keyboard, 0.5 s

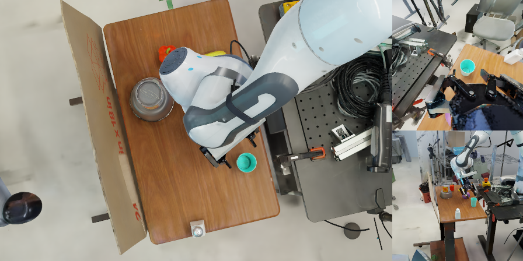R 112 1081 14, 45 73 -52, -76 1 -65, 75. Camera 1156, 0 100 7, 100 0 0

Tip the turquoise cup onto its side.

> d15 f26 s12 l1
